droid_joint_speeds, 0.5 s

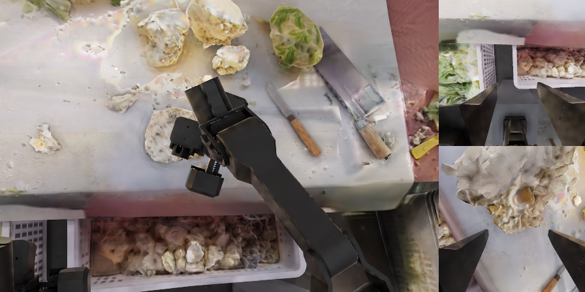R joints 26 111 82 -46 4 -46, 382 -61 60, 25 5 -97, 92 -32 22, 85. L joints 1 48 42 -70 0 0, 152 234 114, 26 0 -97, 1 -100 0, 56. Camera 204 31 779, 23 -15 -96, -5 -99 14

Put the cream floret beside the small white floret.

[0.00, -0.05, 0.16, -0.21, 0.00, 0.00, 0.01, 0.00, 0.00, 0.00, 0.00, 0.00, 0.00, 0.35]
